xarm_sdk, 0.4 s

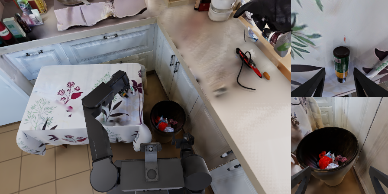R 286 -231 -77, 94 2 -34, 3 -100 1, 99. L 563 160 30, -14 -10 -98, 69 -72 -2, 48. Camera -103 35 1054, 52 -2 -85, -3 -100 1
right.set_servo_cartesian([285.7, -231.1, -76.5, 177.7, -70.2, 3.6])
right.set_gripper_position(843)
left.set_servo_cartesian([562.8, 160.5, 29.6, -178.6, 10.0, 44.2])
left.set_gripper_position(408)

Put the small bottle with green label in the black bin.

right.set_servo_cartesian([285.5, -230.9, -76.8, 177.7, -70.1, 3.7])
left.set_servo_cartesian([563.1, 157.1, 14.7, -179.4, 10.4, 43.2])
left.set_gripper_position(360)
